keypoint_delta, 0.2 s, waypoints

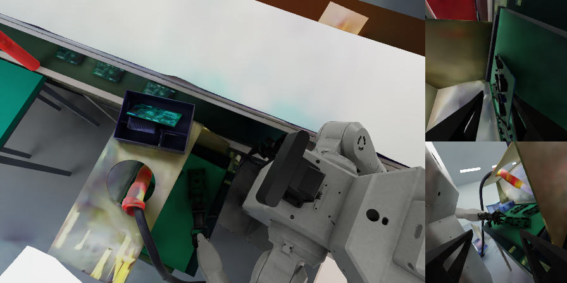R 205 1105 203, -84 -18 -51, -54 39 75, 89. L -76 1214 34, -8 29 95, -5 95 -30, 45. Camera 1275, 0 96 27, 100 0 0

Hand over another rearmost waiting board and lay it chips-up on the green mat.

R500500500504500496498501504 L500500500499544486501458514
